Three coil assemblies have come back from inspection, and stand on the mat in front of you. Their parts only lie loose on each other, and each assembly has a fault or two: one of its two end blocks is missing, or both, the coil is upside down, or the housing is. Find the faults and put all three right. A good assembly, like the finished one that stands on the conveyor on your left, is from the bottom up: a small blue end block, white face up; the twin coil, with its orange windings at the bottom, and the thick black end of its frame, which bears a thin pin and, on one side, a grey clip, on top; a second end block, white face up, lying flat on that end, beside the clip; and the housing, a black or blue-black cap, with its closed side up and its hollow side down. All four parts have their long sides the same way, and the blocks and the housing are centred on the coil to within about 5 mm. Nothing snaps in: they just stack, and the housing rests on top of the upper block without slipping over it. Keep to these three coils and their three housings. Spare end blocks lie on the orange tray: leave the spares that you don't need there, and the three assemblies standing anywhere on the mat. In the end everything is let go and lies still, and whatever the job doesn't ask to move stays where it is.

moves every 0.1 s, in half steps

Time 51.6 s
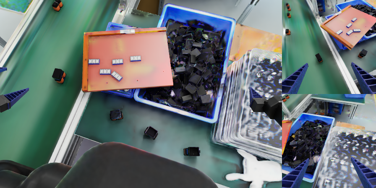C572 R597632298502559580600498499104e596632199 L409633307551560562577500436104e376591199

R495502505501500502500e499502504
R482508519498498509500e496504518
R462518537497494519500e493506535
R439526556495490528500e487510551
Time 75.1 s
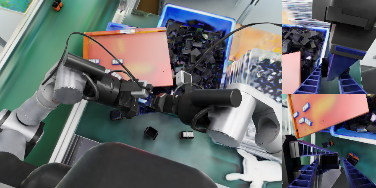C572 R512655290449579533581557489060e601603231 L515655289581557489487500401034e410642268

hold
hold
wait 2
R516478491
R530454481
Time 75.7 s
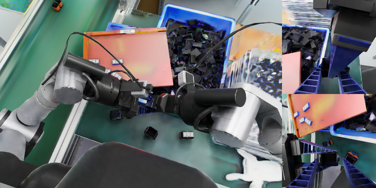C572 R514652289449579533581557488061e602601230 L515655289581557489487500401034e410642268

R537440477
R537438475
R524462487
R508488498
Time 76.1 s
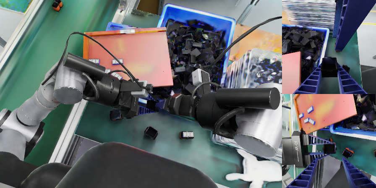C572 R520643286449579534581557489061e606594224 L515655289581557489487500401034e410643268

hold
hold
L500500500464474504490
L500500500426448510490
L501500502416440510490
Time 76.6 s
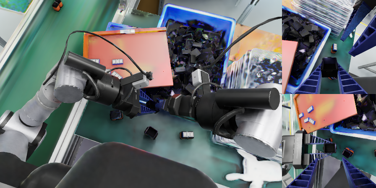C572 R520643286449579533581557489061e606594224 L515655289581557489512466407034e412644267

L501498502416440510490
L499498502416440510490
L499498502416440510490
L500500500414440511490
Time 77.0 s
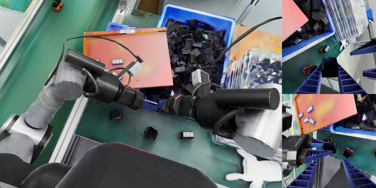C572 R520643285449579533581557489061e606594224 L515655289581557490549423458033e415647265

L500500500414442511490
L501500502416442510490
L499500502416440512490
L498500501416440512490
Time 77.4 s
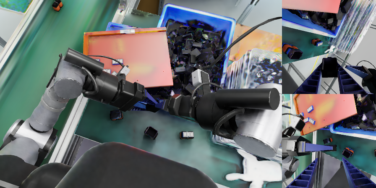C572 R520643285449579533581557489061e606594224 L515655289581558489558426534033e418650262

L498498501416440510490
L500498500416440510490
L501500502416440510490
L500498500416440510490e497504488
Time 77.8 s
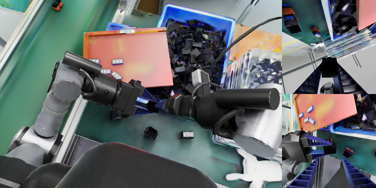C572 R520643285449579533581557489061e606594224 L515655289581557489532472591033e422653258

L498498501416440512490e490500492
L511484493454468506490
L521468486490494501490
L532452481
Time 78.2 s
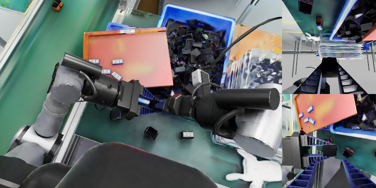C572 R520643285449579533581557489061e606594224 L518651288581557489513501599033e422652260

L536446480e513480546
L530454481e505478542
L521468486
L511484493
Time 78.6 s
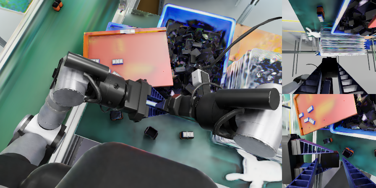C572 R520643285449579533581557489061e606594224 L523643285581557489513501599033e424649266

L503494497
hold
hold
R500500500500500500468
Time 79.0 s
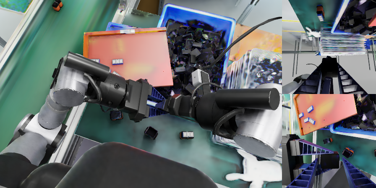C572 R520643285449579533581557489055e606594224 L523643285581557489514500599033e425649267

R500500500500500500468
R500500500500500500480
R500500500500500500488
R500500500500500500488
R500500500500500500488
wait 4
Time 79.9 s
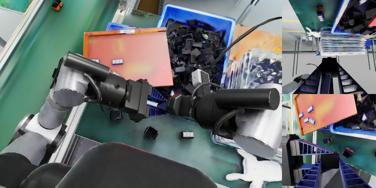C572 R520643285449579533581557489041e606594224 L523643285581557489514500599033e425649267

L502500499500500500525
L502500499500500500525
L501500502500500500518
hold
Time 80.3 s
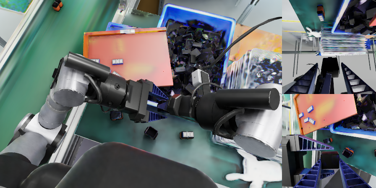C572 R520643285449579533581557489041e606594224 L523643285581557488514500599057e425649267

hold
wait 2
L478486504
L458470505
L439456510
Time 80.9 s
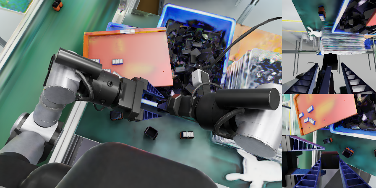C572 R520643285449579533581557489041e606594224 L517639285581557488514501599057e421647268

L429448513e436462524
L424444517e423454523
L421446515
L423446515
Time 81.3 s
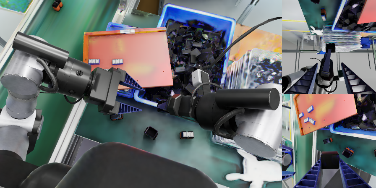C572 R520643285449579533581557489041e606594224 L502628287581557487515501599057e409639272

L421446515
L431452515e430446500
L442458514e426444493
L465480509
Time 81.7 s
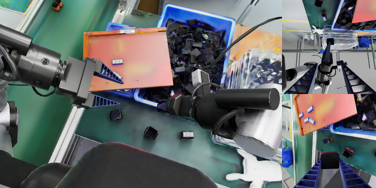C572 R520643285449579533581557489041e606594224 L490619289581557488515500599057e398630273

L489494507
hold
hold
R507514494498498494490e500502500
R528552482497496480490e499504502
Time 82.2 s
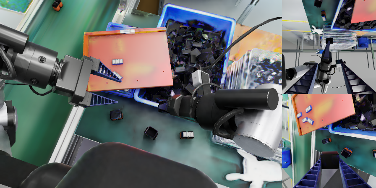C572 R522645285452581533583554489041e606594224 L489618290581557488514500599057e397629273

R552594463494492464490e498508501
R574618445491490453490e498510501
R588618437492488446490e498512501
R590604436494488448490e498512501
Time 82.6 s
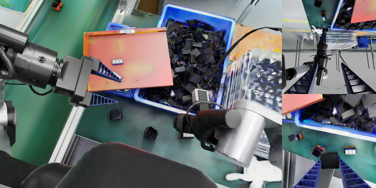C572 R539667276481594528597522494041e606596224 L489618290581557489514500599057e397629273

R582580443496488454490e499512498
R565556451497490466490e499510498
R537530469499494480490e499506498
R515512486498498492490e500502500
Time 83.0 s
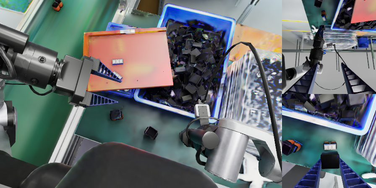C572 R550677268500597526600500499041e606598224 L489618290581557488514500599057e397629273

hold
hold
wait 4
R500528508
R502558516
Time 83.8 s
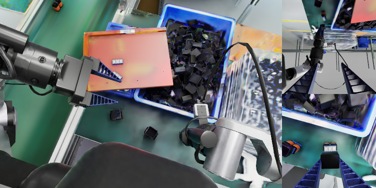C572 R550679269500596527600500500041e606599224 L489618290581557488514500599057e397629273

R504546505
R503542503
R501550510
R502544501
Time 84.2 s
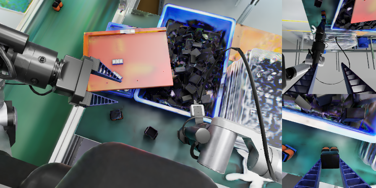C572 R550690271500597526600500500041e604605225 L489618290581557488514500599057e397629273

R503524497
R501508498500500500517
R499504498500500500517
R500502500500500500513
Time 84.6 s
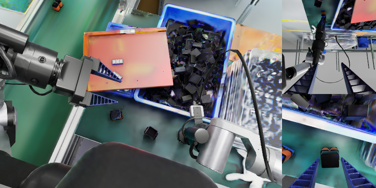C572 R551692271500597526600500499056e604606224 L489618290581557488514500599057e397629273

hold
hold
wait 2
R498482499
R496464499
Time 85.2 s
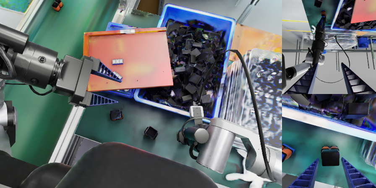C572 R550692270500597525600500500057e604606225 L489618290581557488514500599057e397629273

R471448508498514501500
R447446510494526502500
R439452512495520504500
R455460510494518502500
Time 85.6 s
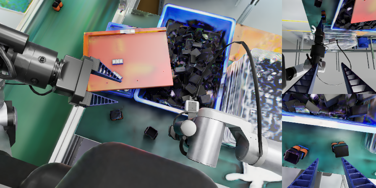C572 R541681271502598520599501485057e599606234 L489618290581557488514500599057e397629273

R477478508498510501500
R491490506
hold
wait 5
R495500504498504501500e496500507
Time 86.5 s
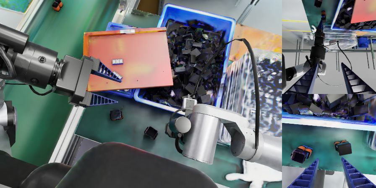C572 R539679272502598520598501482057e597606237 L489618290581557488514500599057e397629273

R475500507495512504500e482502524
R447502510491522506500e464504543
R428504511489530507500e447502558
R420504509487534506500e435498565
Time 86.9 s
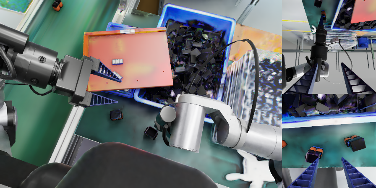C572 R527679274501599513593504464057e588606247 L489618290581557488514500599057e397629273

R421502505486534502500e430492563
R428500501487530499500e430490556
R444498499491524498500e443490540
R465500499493516498500e463494525
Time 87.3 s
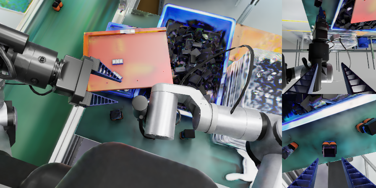C572 R514679274502600506584501446057e577605256 L489618290581557488514500599057e397629273

R485502498496506499500e482498511
hold
hold
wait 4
R503526497
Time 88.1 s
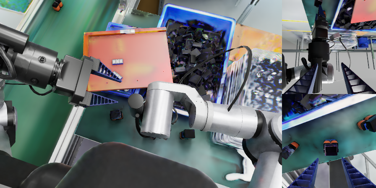C572 R513680274502600504583500444057e575605257 L489618290581557488514500599057e397629273

R505550495
R504538493
R501532496
R498536501
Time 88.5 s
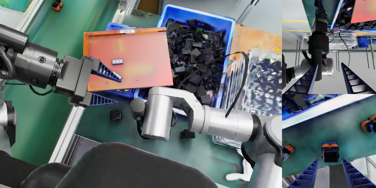C572 R513687273502600504583500444057e575608256 L489618290581557488514500599057e397629273

R501532496
R499520498
R498518501
R498512501500500500471
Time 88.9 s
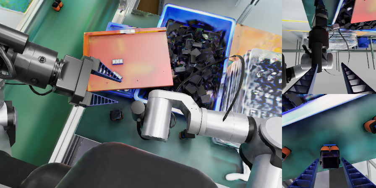C572 R513692273503600504583500444052e575611255 L489618290581557488514500599057e397629273

R499504498500500500471
R500500500502500499483
R498500501502500499488
R498500499500500500488
